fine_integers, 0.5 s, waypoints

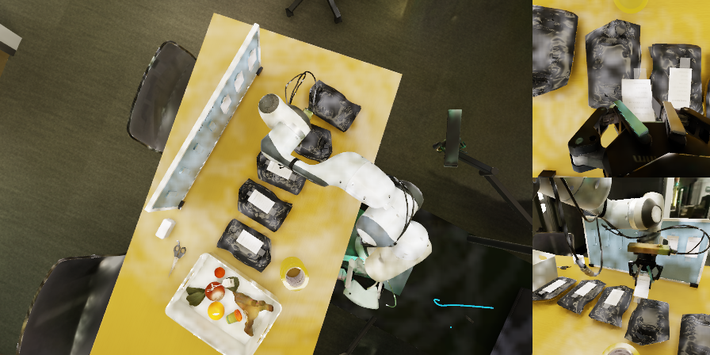R 566 -230 127, -26 1 -97, -6 100 3, 56. Camera 529 31 1432, 3 -6 -100, -89 -46 0
56639,-23018,12677,849,-28765,-275,5580

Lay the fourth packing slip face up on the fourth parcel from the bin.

50870,-27107,10177,839,-25688,256,1523
